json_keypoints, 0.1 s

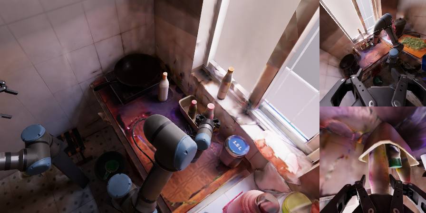R 621 -506 144, 85 14 -50, -16 99 -1, 73. L -9 91 634, 50 -54 -68, -85 -47 -25, 88. Camera -153 -593 1291, 49 28 -82, 49 -87 0
{"right": {"points": [518.5, -522.2, 204.1, 628.5, -551.8, 144.1, 613.4, -459.8, 143.6]}, "left": {"points": [-68.9, 155.3, 715.8, -55.1, 65.7, 620.6, 36.3, 115.7, 647.5]}}

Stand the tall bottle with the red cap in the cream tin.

{"right": {"points": [515.4, -521.6, 206.8, 625.5, -551.4, 146.8, 610.2, -459.0, 146.2]}, "left": {"points": [-69.0, 155.3, 715.6, -55.1, 65.6, 620.4, 36.3, 115.8, 647.3]}}
